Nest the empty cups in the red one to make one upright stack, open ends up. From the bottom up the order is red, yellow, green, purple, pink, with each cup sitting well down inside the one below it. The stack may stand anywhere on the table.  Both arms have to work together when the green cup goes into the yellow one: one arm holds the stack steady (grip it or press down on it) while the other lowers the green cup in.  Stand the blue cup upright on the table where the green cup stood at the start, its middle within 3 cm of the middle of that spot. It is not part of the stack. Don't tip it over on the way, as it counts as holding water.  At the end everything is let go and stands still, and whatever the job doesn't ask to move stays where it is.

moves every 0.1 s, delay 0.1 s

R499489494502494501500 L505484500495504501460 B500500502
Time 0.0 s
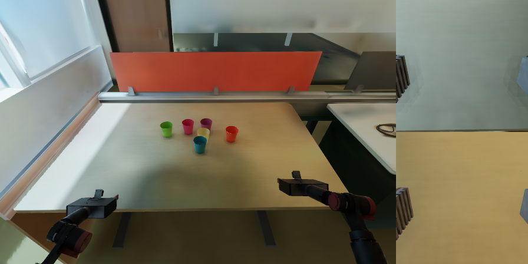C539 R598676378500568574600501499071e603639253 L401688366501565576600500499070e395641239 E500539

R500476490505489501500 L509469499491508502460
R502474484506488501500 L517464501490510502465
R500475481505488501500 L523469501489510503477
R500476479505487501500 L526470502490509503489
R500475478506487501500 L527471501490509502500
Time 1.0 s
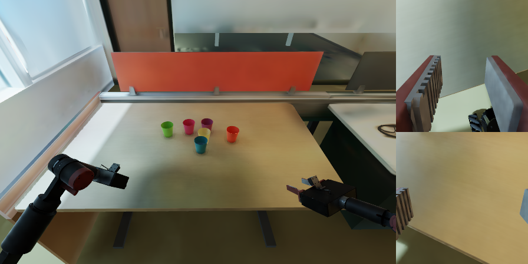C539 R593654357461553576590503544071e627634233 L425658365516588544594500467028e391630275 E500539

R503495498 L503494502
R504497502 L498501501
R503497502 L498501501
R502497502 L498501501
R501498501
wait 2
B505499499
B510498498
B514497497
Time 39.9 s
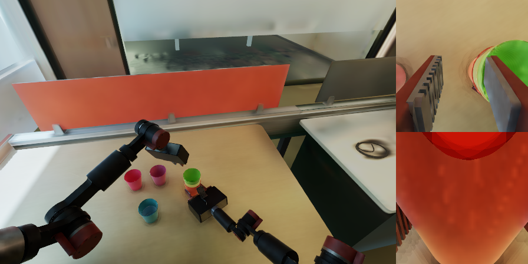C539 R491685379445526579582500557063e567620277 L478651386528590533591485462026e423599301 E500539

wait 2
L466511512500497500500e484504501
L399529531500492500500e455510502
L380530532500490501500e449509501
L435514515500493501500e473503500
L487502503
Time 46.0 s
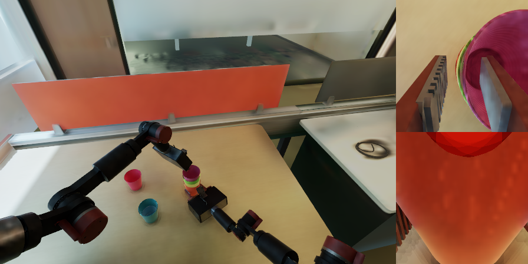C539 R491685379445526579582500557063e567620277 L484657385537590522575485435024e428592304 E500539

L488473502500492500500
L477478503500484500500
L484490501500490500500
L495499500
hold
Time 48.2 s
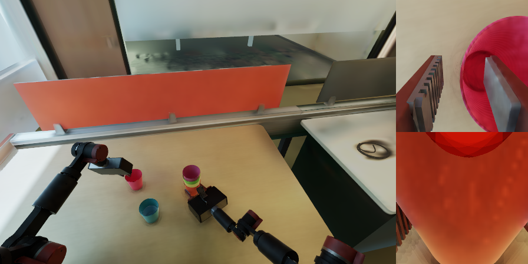C539 R491685379445526579582500557063e567620277 L415673388518591538598485488026e398614290 E500539

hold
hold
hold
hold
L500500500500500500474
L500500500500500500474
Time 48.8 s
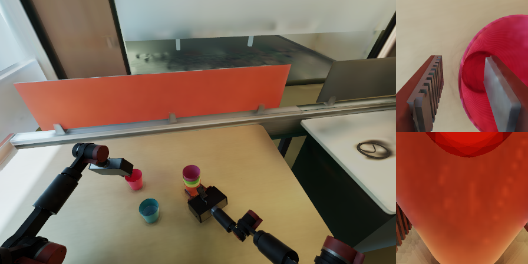C539 R491685379445526579582500557063e567620277 L415673388518590539598485488022e398614290 E500539

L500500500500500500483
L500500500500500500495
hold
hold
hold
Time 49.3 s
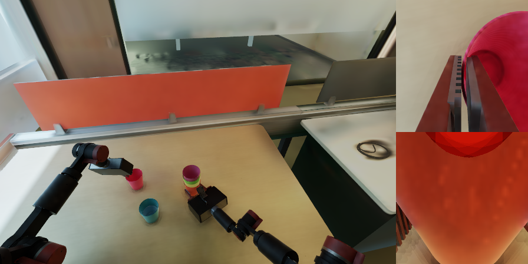C539 R491685379445526579582500557063e567620277 L415673388518590539598485488003e398614290 E500539

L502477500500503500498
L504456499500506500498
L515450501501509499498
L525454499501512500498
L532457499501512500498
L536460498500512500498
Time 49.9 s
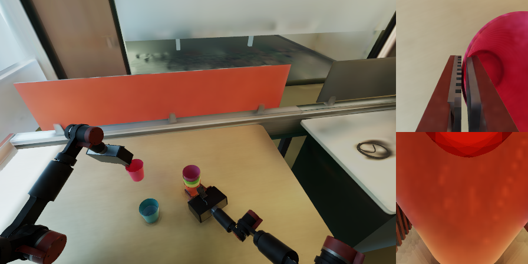C539 R491685379445526579582500557063e567620277 L420655388523590536596486476003e398610294 E500539

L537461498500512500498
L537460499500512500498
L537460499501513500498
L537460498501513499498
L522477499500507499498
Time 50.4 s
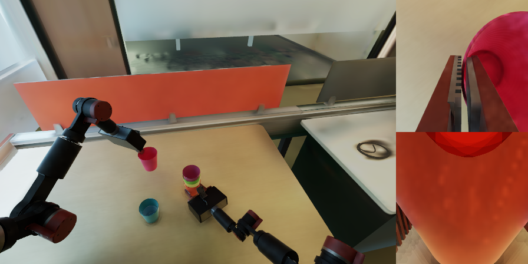C539 R491685379445526579582500557063e567620277 L442631387532590530587486452003e404599304 E500539

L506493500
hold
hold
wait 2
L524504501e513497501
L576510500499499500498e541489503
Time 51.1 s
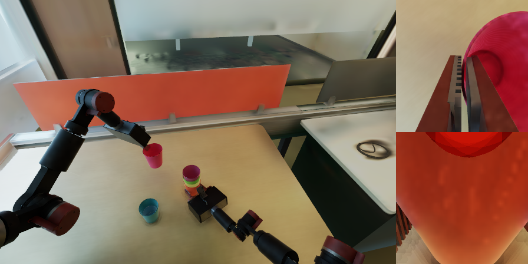C539 R491685379445526579582500557063e567620277 L447628386533590529585485449003e409594306 E500539

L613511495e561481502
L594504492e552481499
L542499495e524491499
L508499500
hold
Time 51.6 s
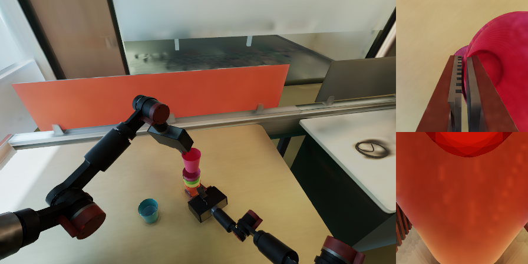C539 R491685379445526579582500557063e567620277 L484631384534590528584484448003e427589306 E500539

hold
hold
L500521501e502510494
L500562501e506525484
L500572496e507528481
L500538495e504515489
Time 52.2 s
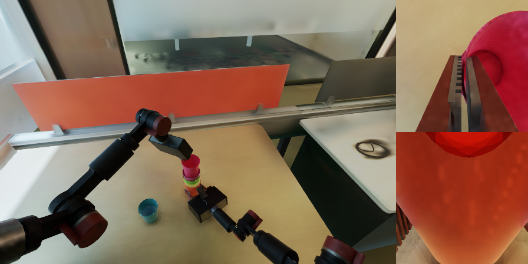C539 R491685379445526579582500557063e567620277 L483647385533590528585485449003e428594303 E500539

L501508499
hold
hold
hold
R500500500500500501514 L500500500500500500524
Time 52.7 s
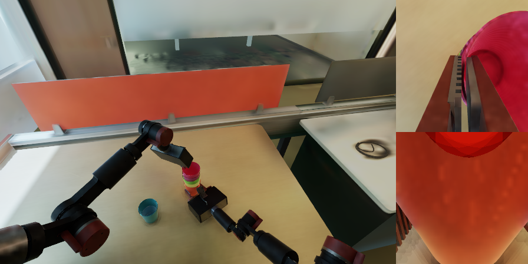C539 R491685379445526579582500557063e567621276 L483653384533590528585484449003e429597301 E500539

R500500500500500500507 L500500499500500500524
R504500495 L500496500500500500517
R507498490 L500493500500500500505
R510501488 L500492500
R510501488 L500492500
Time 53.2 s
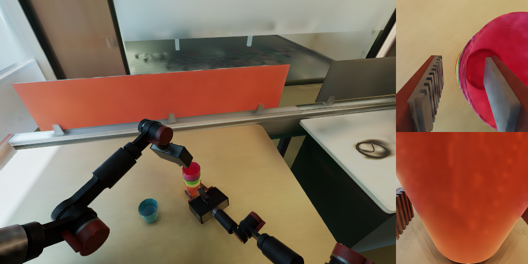C539 R493684377445526580582500557070e573624273 L483651384533590528585485449026e429597301 E500539

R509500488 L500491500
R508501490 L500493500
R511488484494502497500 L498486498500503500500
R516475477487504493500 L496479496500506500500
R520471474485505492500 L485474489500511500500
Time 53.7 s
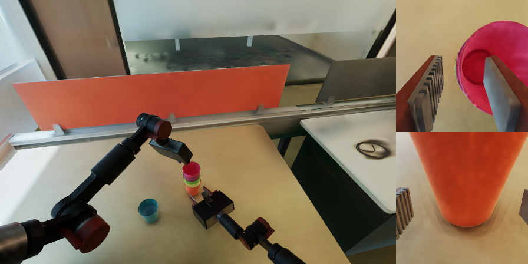C539 R497680370448533579583501555070e582630264 L483645383533590527583485446026e428596302 E500539

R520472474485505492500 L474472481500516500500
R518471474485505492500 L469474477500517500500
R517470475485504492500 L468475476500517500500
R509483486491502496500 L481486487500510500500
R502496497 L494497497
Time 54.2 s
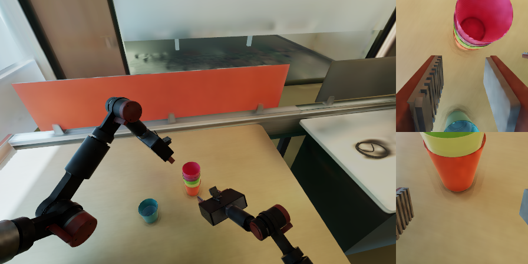C539 R507664357460559570588502548070e581633251 L470631374540590517565486426026e419597303 E500539

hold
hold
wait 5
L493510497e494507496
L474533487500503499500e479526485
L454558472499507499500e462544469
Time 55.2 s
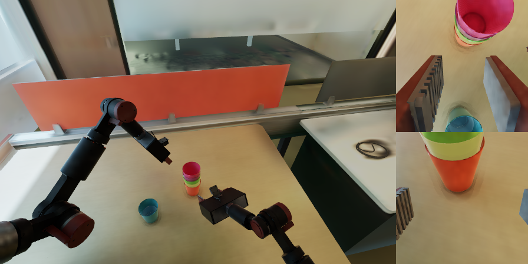C539 R507664357461560570588502548070e581633251 L467634373541590517563485424026e415600301 E500539

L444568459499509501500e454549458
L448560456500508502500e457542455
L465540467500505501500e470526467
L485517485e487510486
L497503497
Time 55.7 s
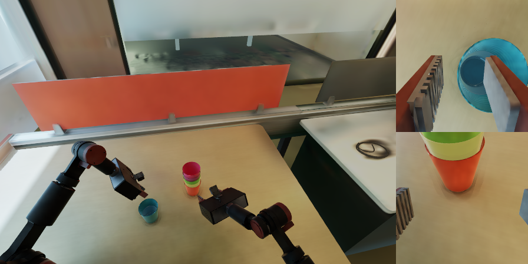C539 R507664357461560570588502548070e581633251 L444660356541590511554486417026e397619285 E500539

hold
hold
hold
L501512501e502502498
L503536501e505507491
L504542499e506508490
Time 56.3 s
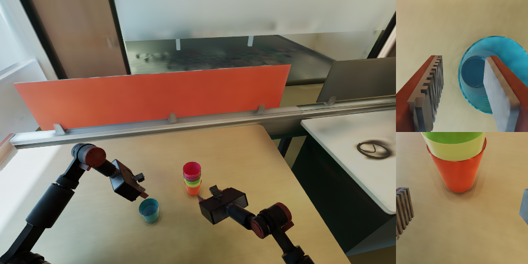C539 R507664357461560570588502548070e581633251 L445664356542590512553486416026e397620283 E500539

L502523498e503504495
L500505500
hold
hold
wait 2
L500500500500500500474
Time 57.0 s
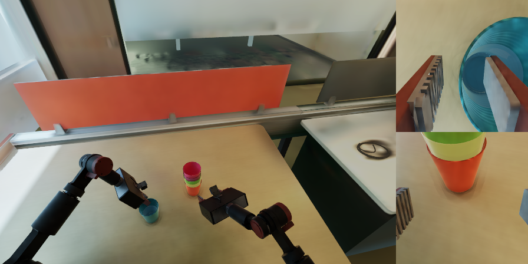C539 R507664357461560570588502548070e581633251 L445673355542590511553485417026e398622281 E500539

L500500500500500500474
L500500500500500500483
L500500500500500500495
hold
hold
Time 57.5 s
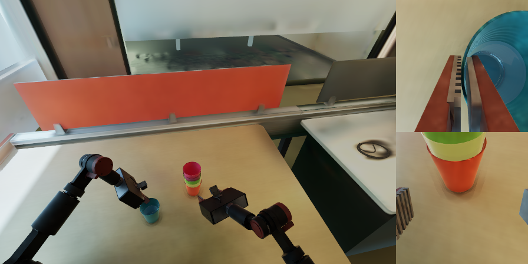C539 R507664357461560570588502548070e581633251 L445673356542590511553485417003e398622281 E500539

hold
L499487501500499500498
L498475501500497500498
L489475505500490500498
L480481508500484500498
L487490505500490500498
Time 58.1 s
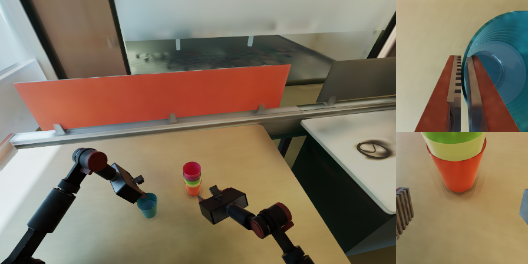C539 R507664357461560570588502548070e581633251 L442664357541590515562485423003e398621281 E500539

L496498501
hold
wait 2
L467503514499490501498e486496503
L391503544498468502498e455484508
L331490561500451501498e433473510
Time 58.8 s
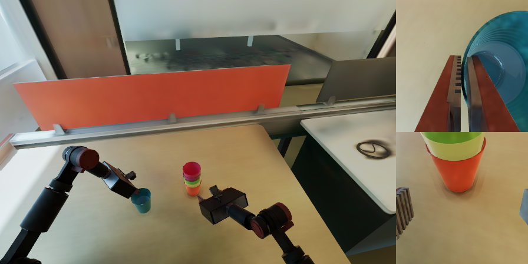C539 R508664357461560570588502548070e581633251 L429664363537590521575484436003e394620281 E500539

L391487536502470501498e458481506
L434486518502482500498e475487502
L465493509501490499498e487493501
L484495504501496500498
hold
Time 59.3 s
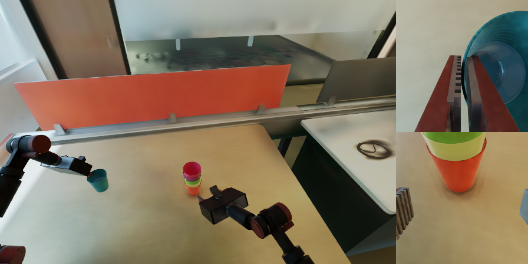C539 R507664357461560570588502548070e581633251 L382659377523590536596486475003e376612284 E500539

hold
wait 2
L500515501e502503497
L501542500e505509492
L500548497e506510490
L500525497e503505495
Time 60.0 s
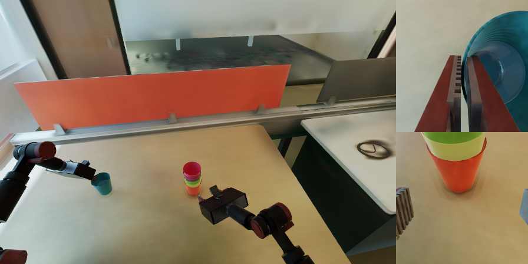C539 R507664357461560570588502548070e581633251 L384669377524590536596485475003e377614282 E500539

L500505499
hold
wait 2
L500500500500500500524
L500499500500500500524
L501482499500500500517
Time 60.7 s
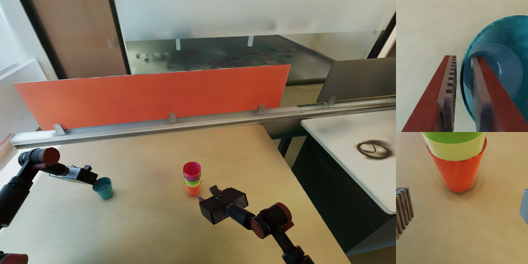C539 R507664357461560570588502548070e581633251 L384673377524590536596485475015e377615281 E500539

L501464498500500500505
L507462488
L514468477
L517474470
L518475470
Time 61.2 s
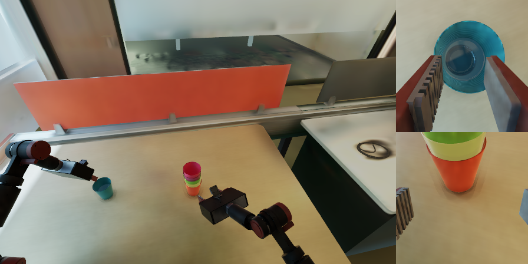C539 R507664357461560570588502548070e581633251 L388657370524590536595485474026e377616279 E500539

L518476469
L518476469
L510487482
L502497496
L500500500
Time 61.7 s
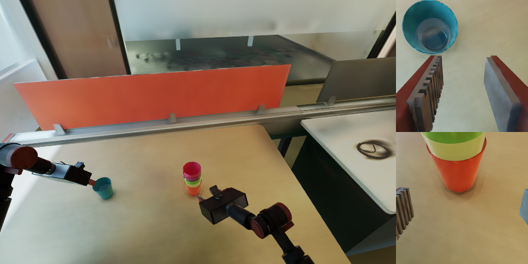C539 R507664357461560570588502548070e581633251 L395646358524590537595485474026e379620274 E500539

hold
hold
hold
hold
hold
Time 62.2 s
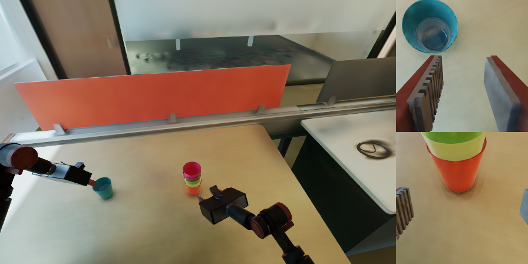C539 R507664357461560570588502548070e581633251 L395646358524590536595485474026e379620274 E500539

hold
hold
hold
hold
hold
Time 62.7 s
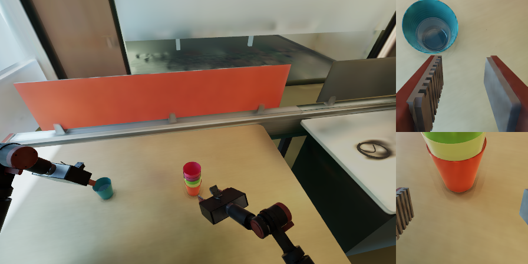C539 R507664357461560570588502548070e581633251 L395646358524590536595485474026e379620274 E500539

hold
hold
hold
hold
hold
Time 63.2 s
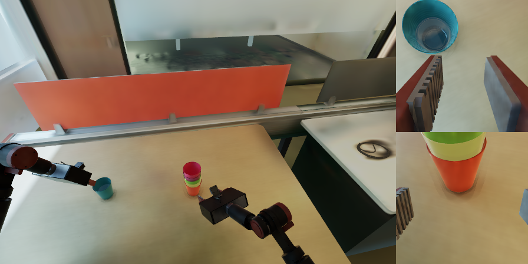C539 R507664357461560570588502548070e581633251 L395646358524590536595485474026e379620274 E500539

done
